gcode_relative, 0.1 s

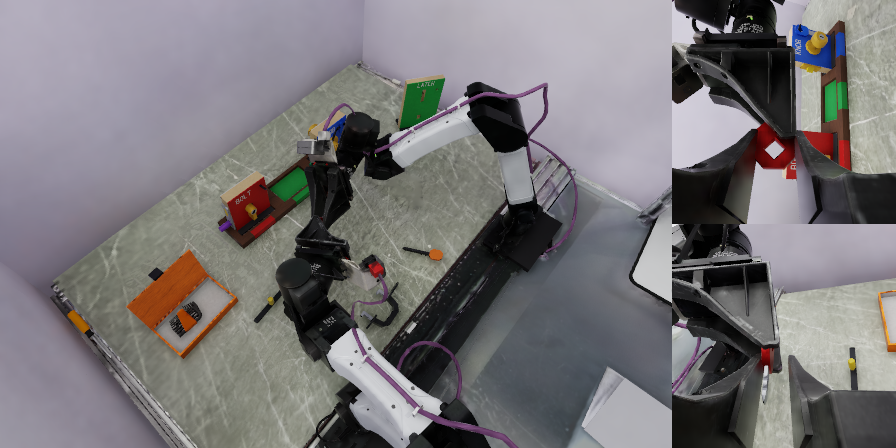R 280 124 234, -28 96 7, 90 28 -34, 23. L 266 135 239, 39 -92 -10, -32 -3 -95, 32. Camera -47 446 939, 36 -41 -84, -75 -67 0

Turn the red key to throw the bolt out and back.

T1 G91 G1 X0.7 Y-0.2 Z0.1 A0.0 B0.0 C0.0 S22.1
T2 G91 G1 X0.0 Y0.0 Z0.0 A0.0 B0.0 C0.0 S0.0
